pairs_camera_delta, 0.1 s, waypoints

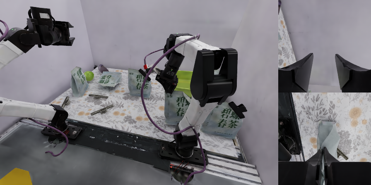R 142 5 661, -28 79 54, 25 -48 84, 1. L -333 -291 653, -14 -49 86, 9 -87 -48, 47. Camera 576, -1 -82 -57

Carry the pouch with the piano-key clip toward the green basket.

R: position x=+7 y=+4 z=+1 rotation rx=+3.4 ry=-4.4 rz=+2.8 grip=-1 | L: rotation rx=-0.3 ry=+0.5 rz=+0.4 grip=+1
